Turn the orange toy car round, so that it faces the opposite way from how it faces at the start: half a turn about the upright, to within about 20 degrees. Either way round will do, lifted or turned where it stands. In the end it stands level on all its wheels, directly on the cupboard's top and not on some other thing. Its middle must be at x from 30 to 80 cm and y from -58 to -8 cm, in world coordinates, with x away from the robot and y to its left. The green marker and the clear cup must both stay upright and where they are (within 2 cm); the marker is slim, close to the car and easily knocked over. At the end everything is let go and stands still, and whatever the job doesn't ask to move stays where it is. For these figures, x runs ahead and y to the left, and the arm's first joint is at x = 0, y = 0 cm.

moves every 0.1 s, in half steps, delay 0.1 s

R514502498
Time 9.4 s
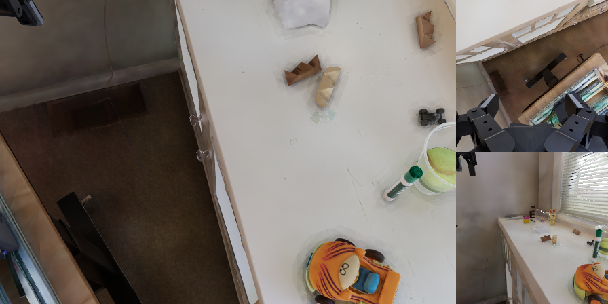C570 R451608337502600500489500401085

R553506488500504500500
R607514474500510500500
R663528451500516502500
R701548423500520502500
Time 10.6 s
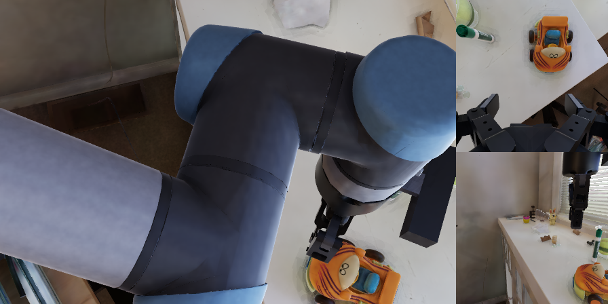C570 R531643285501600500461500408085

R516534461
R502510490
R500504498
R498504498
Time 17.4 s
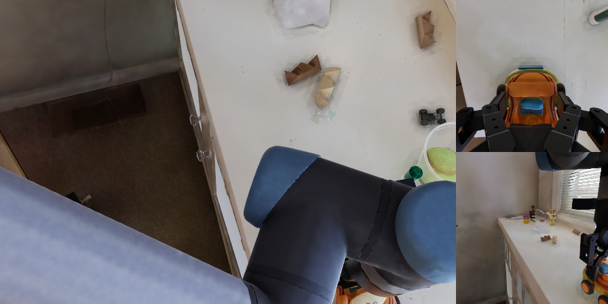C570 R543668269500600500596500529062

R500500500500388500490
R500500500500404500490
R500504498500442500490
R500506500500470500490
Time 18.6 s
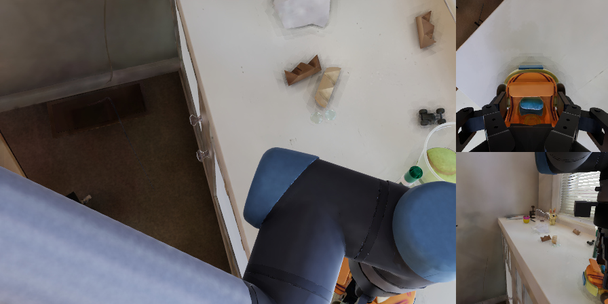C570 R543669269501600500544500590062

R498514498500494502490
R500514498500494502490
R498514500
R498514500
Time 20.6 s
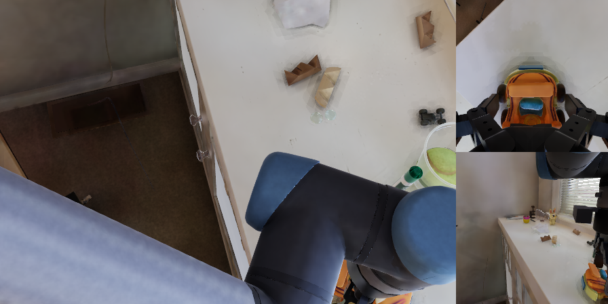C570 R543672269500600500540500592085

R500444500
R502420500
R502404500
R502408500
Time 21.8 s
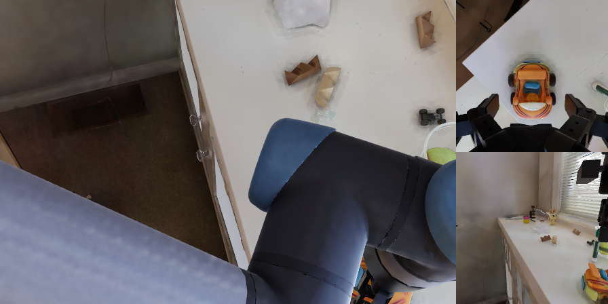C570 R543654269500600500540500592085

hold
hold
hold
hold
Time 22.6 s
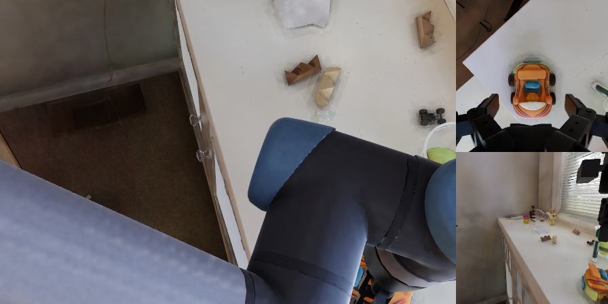C570 R543653269500600500540500592085

hold
hold
hold
hold
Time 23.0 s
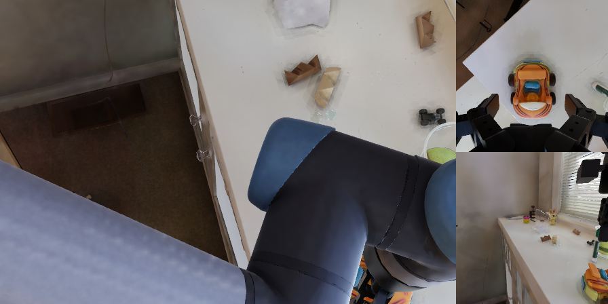C570 R543653269500600500540500592085

done
